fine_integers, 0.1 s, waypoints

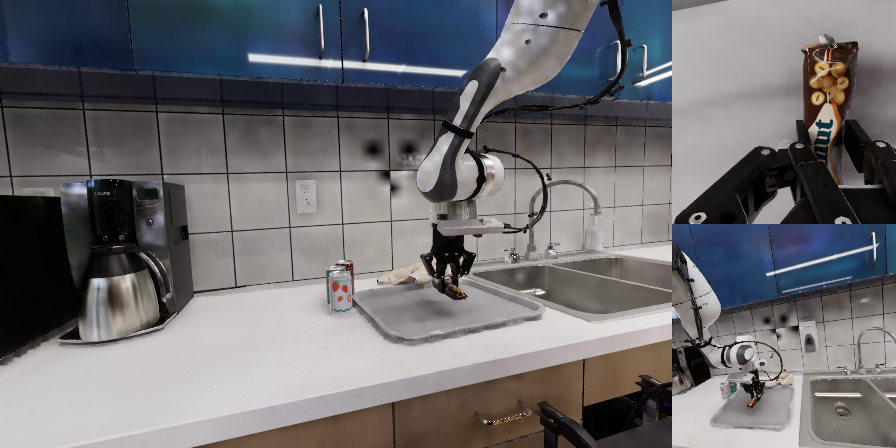R 530 3 59, 0 0 -100, 13 99 0, 32. Camera -58 426 282, 97 -23 -7, -23 -97 -4
53032,284,5851,1968,31347,-8,3154

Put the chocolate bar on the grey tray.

54888,-6554,4974,1861,31329,-8,44
